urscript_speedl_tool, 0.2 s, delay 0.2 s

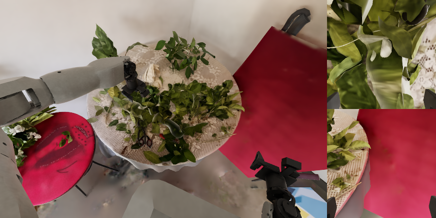R 437 598 157, 39 34 85, 91 -1 -41, 89. L -150 666 524, 6 100 -3, -63 1 -78, 79. Base. Head 24 56. Camera 843, 1 84 55, 100 -1 0

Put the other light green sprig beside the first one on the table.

speedl(in_tool([0.000, 0.000, 0.000, 0.00, 0.00, 0.00]), a=5) # right
rq_move(3) # right
speedl(in_tool([0.057, -0.127, 0.000, -0.01, -0.04, 0.20]), a=5) # left
rq_move(29) # left
set_base([0.000, 0.000, 0.00])
set_head([0.00, 0.00])
